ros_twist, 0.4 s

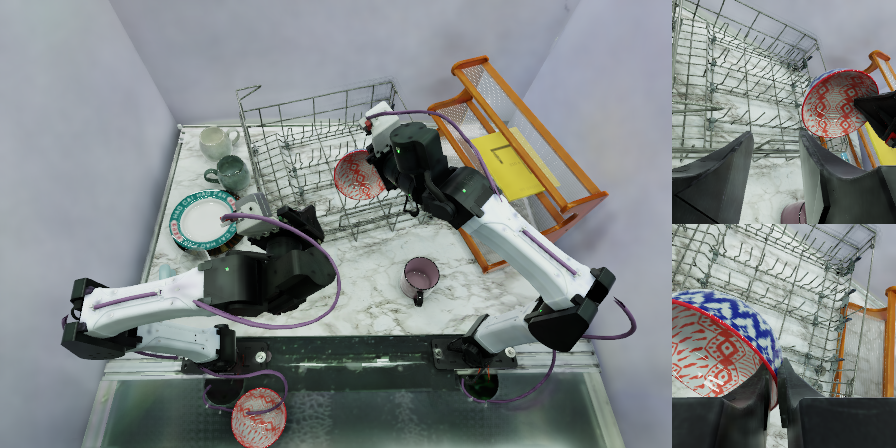R 327 -67 352, 83 33 -44, 49 -82 30, 7. L 192 100 369, 100 0 -10, 6 -82 57, 39. Camera -166 43 956, 50 -1 -87, -2 -100 1

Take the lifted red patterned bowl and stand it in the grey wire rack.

right_twist: {linear: {x: 0.168, y: -0.039, z: -0.028}, angular: {x: -0.70, y: -0.50, z: 0.42}}
right_gripper: {position: 0.000}
left_twist: {linear: {x: 0.005, y: 0.032, z: 0.010}, angular: {x: 0.02, y: 0.00, z: 0.00}}
left_gripper: {position: 0.040}
